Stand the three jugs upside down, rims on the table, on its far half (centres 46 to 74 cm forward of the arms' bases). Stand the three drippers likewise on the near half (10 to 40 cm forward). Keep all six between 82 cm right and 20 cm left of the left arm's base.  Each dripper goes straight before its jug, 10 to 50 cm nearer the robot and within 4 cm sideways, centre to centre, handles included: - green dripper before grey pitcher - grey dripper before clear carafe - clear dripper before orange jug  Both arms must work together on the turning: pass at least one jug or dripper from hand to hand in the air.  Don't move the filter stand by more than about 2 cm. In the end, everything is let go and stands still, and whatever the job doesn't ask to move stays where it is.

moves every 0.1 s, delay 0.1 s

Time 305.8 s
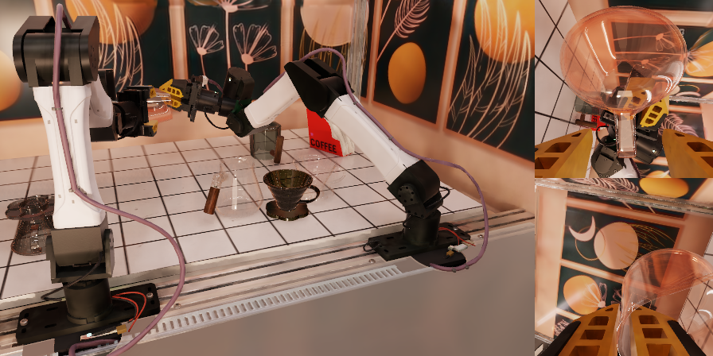C523 R433559530404474486472595513006 L434567515534511593499401512055

hold
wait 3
L500501499499501500460
L500501500499501500460
L500501500499500500465
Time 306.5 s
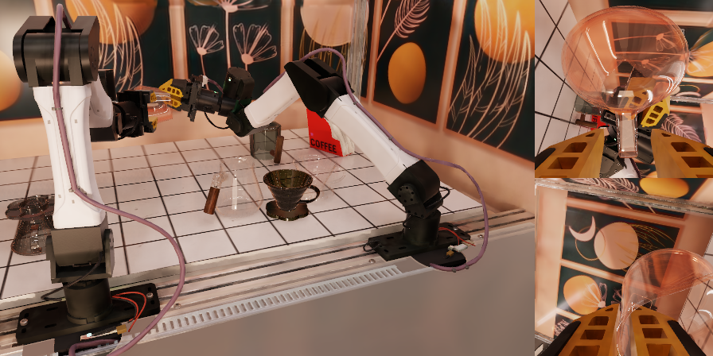C523 R433559530405474486472595513006 L434567515534511593499401512026

L500501500499500500484
L499501500500500501486
L499501500500500501486
L500501500500500502486
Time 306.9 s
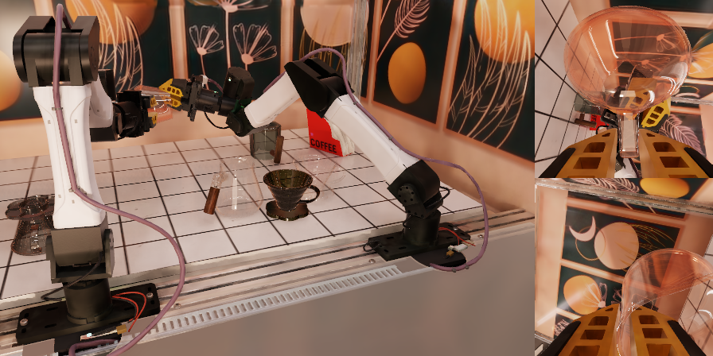C523 R433559530405474486472595513006 L434567515534511593498401513015

R500500500500500500537
R500500500500500500537
R500501500499500500524
R500502500 L500496500
R501503500 L500494500
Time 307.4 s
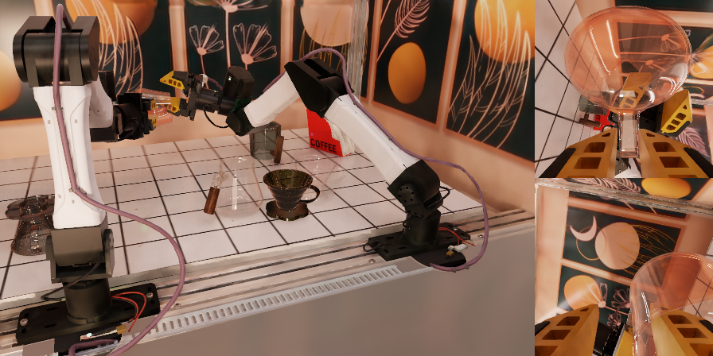C523 R433558530405473486471595514041 L434569515534514593499401515014

R501503500 L500493500
R509506501 L492491499
R517510502 L484489499
R531514503500501495500 L483493500500500507490
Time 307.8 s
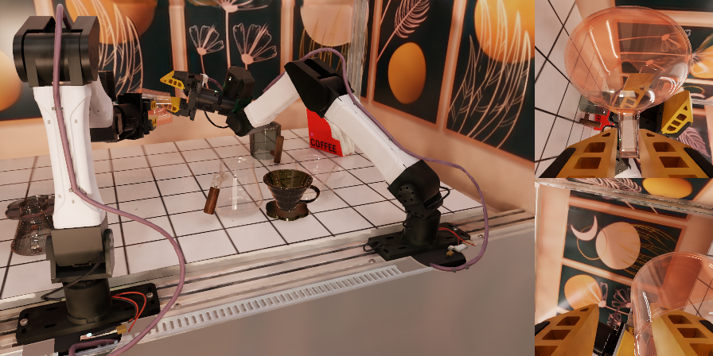C523 R434559529405473486471595514041 L434569515534514593500401515014

R544511506502503493500 L482498501498499514490
R557501503510505488500 L487503502495499523490
R563486496519506485500 L491507501493499528490
R566487486524504480500 L489509500491498533490
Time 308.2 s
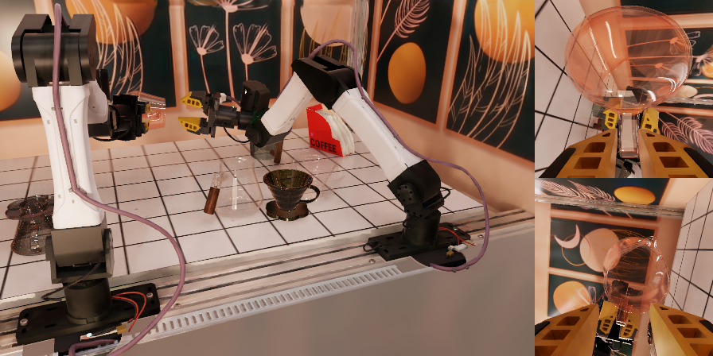C523 R447572533401485494485598511041 L429572515532522592512403519014

R566499480525502475500 L489509498491498535490
R566520478522500470500 L489508497491498537490
R567538479518498466500 L491506497491499538490
R570545477515495464500 L490505497491498538490
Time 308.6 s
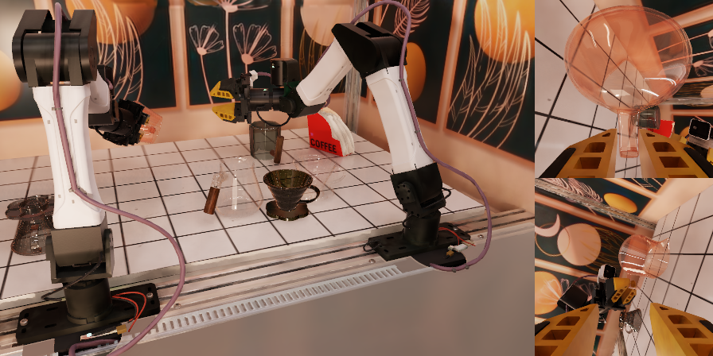C523 R465566532400503500503595532041 L426579516521540589538413530014

R574546472513492463500 L487504497491498538490
R577543465511489463500 L485506498490497538490
R580541460509487463500 L484508498490496538490
R580538458507485463500 L483511499489496538490
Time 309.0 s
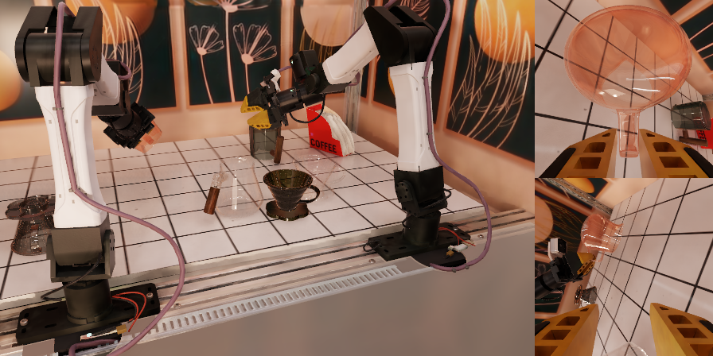C523 R488577530408540504536579550041 L424584515503555583569439538014

R579533458506483464500 L481517499488495538490
R576522459504480466500 L481520499487495536490
R573512459504477469500 L480520498487494535490
R567504459502476473500 L482520498489495531490
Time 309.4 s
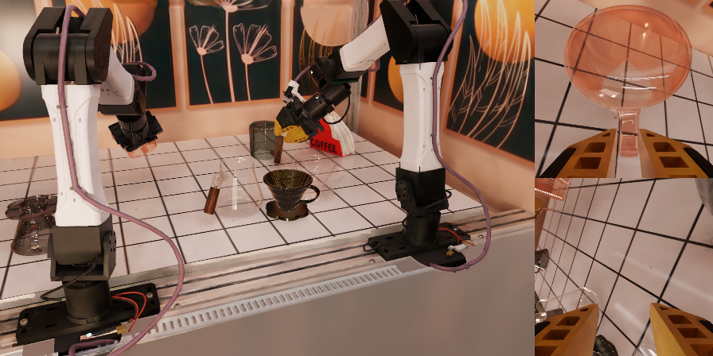C523 R510588525427569500555558561041 L422589515482561577586471543014

R562500457499476476500 L483521498492495527490
R553495458496478480500 L486525499495495518490
R547492459495479483500 L488526501499495511490
R539490462494482487500 L491523501502495506490
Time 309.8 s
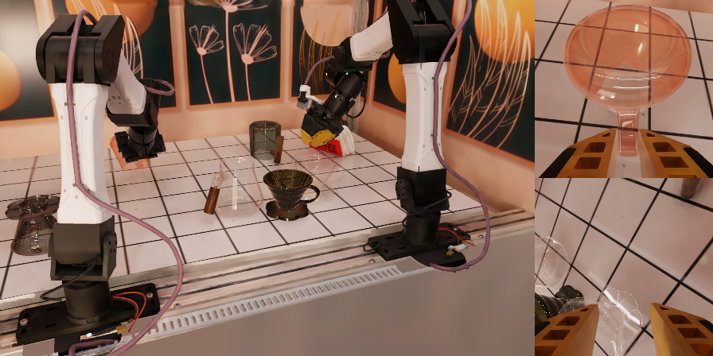C523 R527591520447584492554541574041 L420598515467564570589497545014

R533490464493484489500 L493521499503496504490
R523489469493489493500 L495513498503496503490
R514489473493493497500 L496505499503496502490
R508489476493496499500 L496503498502497501490
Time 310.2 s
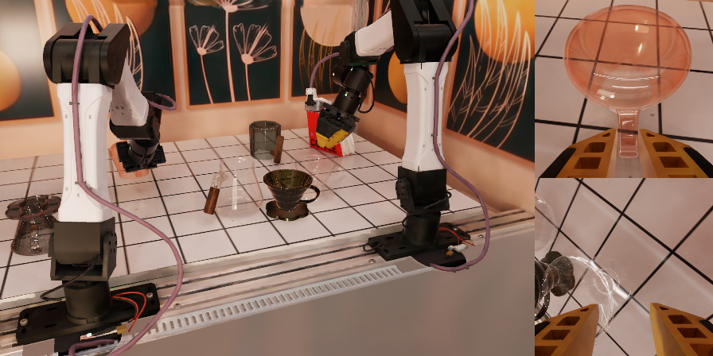C523 R535591517458590486548535580041 L418603515465562570589500545014

R505489478493497500500 L496504497501497501490
R504489479493498501500 L496504496501497501490
R504488480493499501500 L496505496501496501490
R503489481493500501500 L497504496501497500490
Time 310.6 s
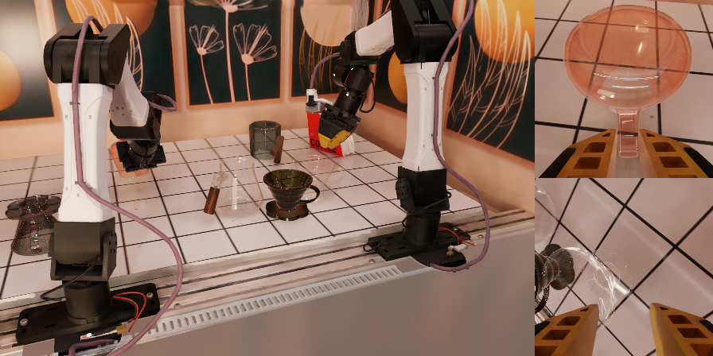C523 R536591516460590485547535581041 L418603515464561571589500545014

R502490484494500501500 L498503498
R500492487495500502500 L499501499
R499496491496500502500
R498498495497500502500
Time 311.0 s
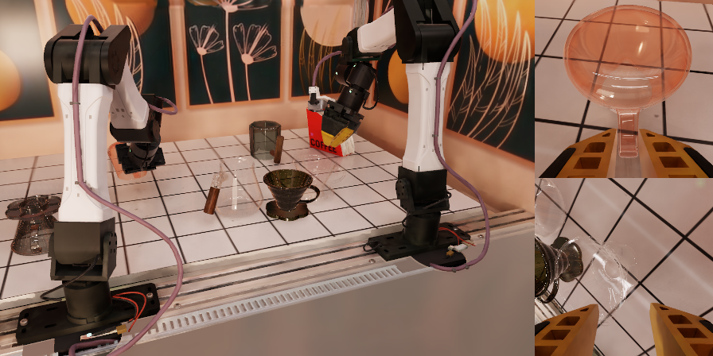C523 R538588512460590481546538580041 L417604515462560570588500547014

R498499498
hold
hold
hold
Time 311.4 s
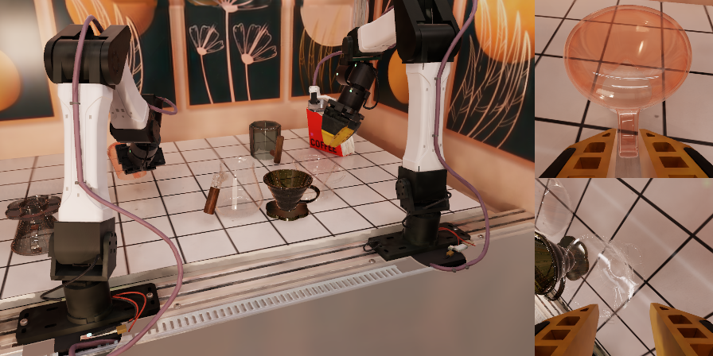C523 R537588511459589479546540579041 L417604514462560570588499548014

hold
hold
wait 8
R496511500501503499500 L500501499499500500540
R493521500501505499500 L500501499499500500540
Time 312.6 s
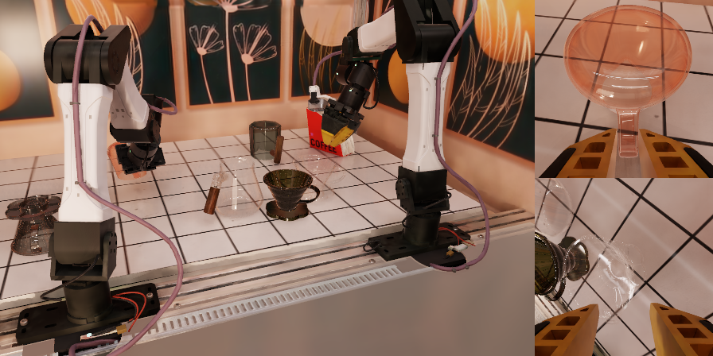C523 R537587511459589479546540579041 L417604515462560570588499548019

R489531498500508499500 L500501499499500500530
R487534496500510499500 L500503498
R486528498501509500500 L500503498
R487521500503508501500 L500503498
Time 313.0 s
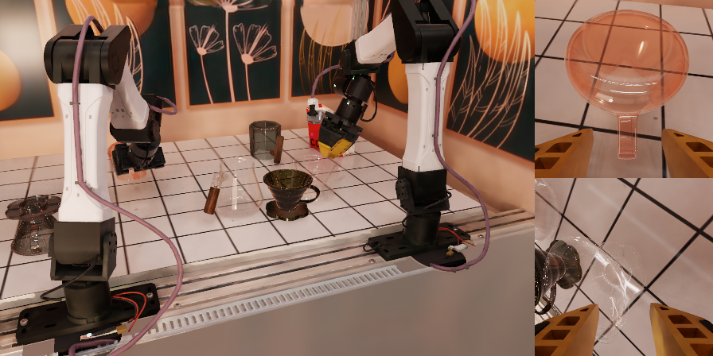C523 R536595510459589479550541576041 L417603515462560571588499548053

R490511503503506501500 L500503498
R492506502503504501500 L500503498
R493502500502503501500 L500502498
R495502498 L500502498
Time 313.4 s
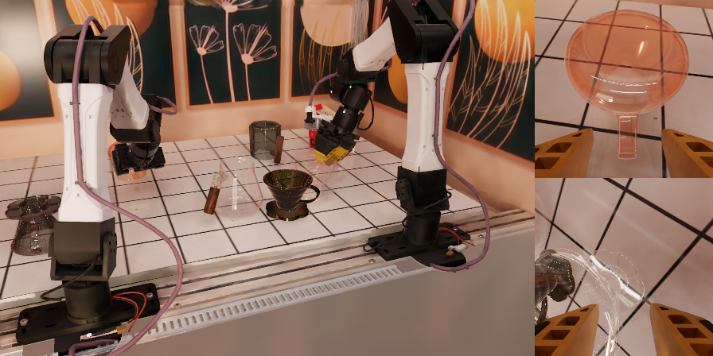C523 R534600510458589483554540574041 L417603515462560571588499548053

R495502496 L500502498
R496501495 L500502498
R497501496 L500502498
R498500499 L500502499
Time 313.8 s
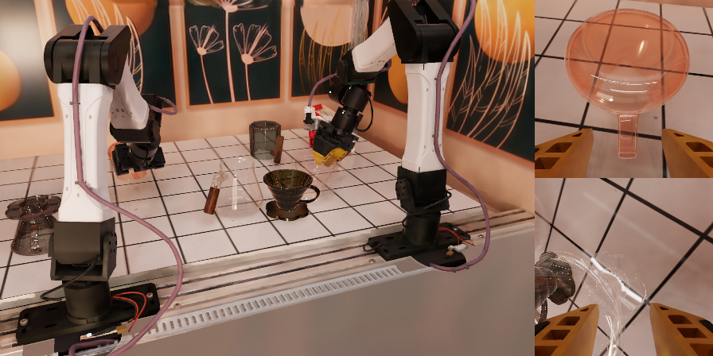C523 R533600510457589484555540573041 L417603515462560571588499548053

hold
hold
hold
hold
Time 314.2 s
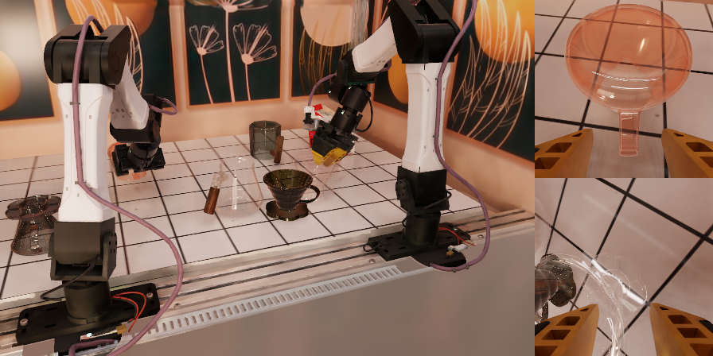C523 R533600510457589485556540573041 L417604514462561570588500548053

hold
R500500499500499500460
R500500499500499500460
R500500499500499500481
hold
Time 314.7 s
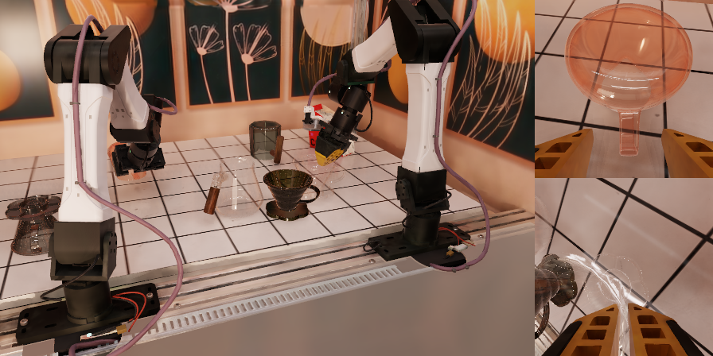C523 R533600510456589484555540573005 L417604514462561570588500548053

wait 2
R501491500 L504494494
R501483500 L507488488
R495469504499502501496 L515478476502499498500
R488455508499504503496 L521466466505498495500
R467453518494509508496 L526455462513495488500
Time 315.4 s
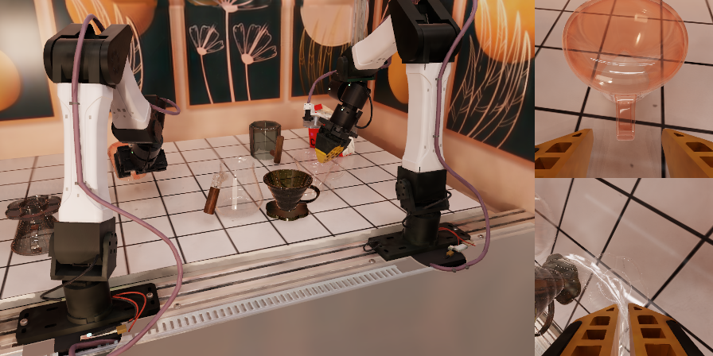C523 R533598510457589484555540573005 L419605512463562569588500548053

R449459522487514512496 L527452463519492482500
R434468523479518516496 L526459463521490477527
R427479523473520517496 L525466465522489473527
R424479520469520518496 L523467470523489471514
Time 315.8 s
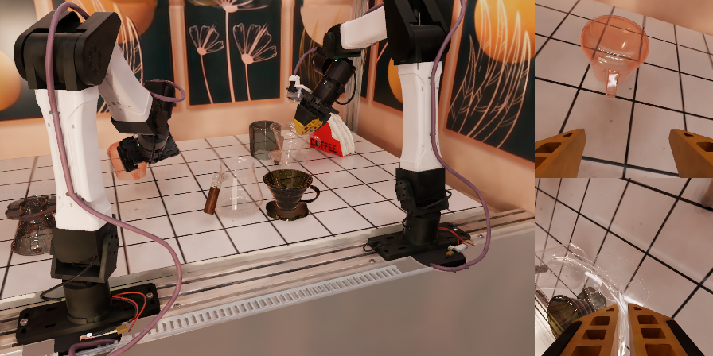C523 R517583520445582486557549566005 L430592499469556576584478550073

R421474520468519519496 L522464476525489470500
R419469519467517520496 L520459483527489470500
R418469517466516521496 L520456487529488469500
R419469513464513521496 L518456490529488469500
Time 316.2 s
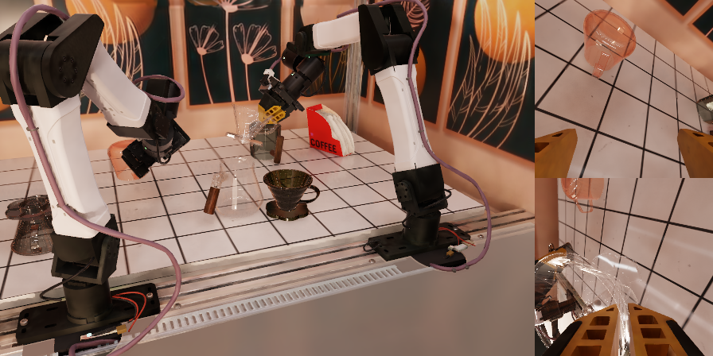C523 R496577525431569477556570544005 L437586492475551582572453551080

R419469511463510521496 L516456492529488469500
R419468511463508520496 L513455496529488468500
R421468509463506519496 L512454498529488468500
R429470505465502517496 L510452501529489468500
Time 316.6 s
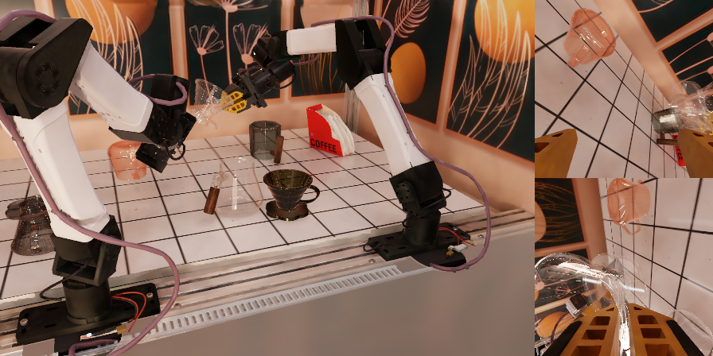C523 R471569527418547467546588511005 L444578489478538590550425544080

R436471502467499516496 L510452501529489468500
R448473500472497513496 L507451505529489468500
R457475497476495511496 L507451508529489467500
R466477496482494509496 L506451515529489468500
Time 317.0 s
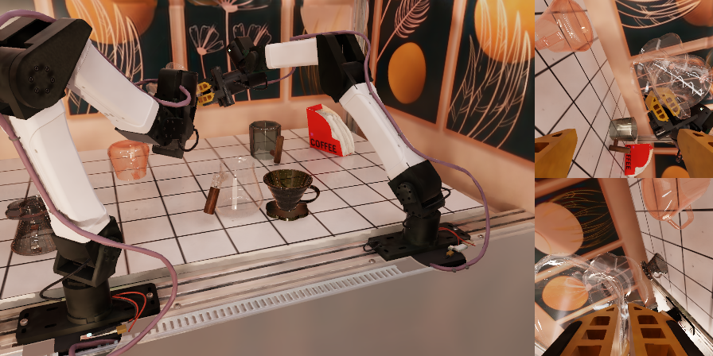C523 R450563526413523457535591477005 L449567491476521595519405526080

R473480496486494508496 L506450520529490467500
R483487499491495507496 L505447523530491468500
R490493502496497506496 L503448523530491469500
R494498505499498505496 L499454528526493474500
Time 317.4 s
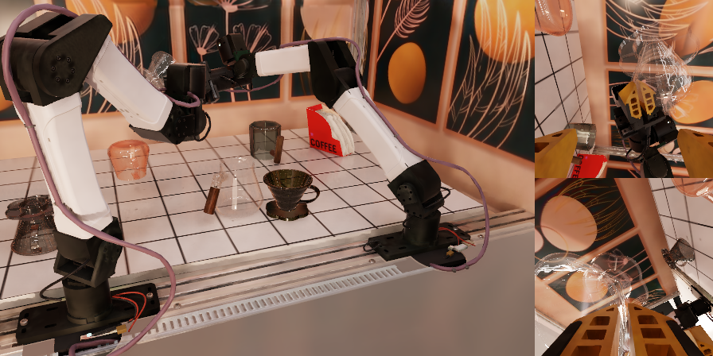C523 R443558523413512451533588464005 L451560496471510595494401508080

R496504506500499503496 L495461533522495478500
R496507505 L490468534516498485500
R496508505 L485474533512499490500
R496507505 L486479527509500495474
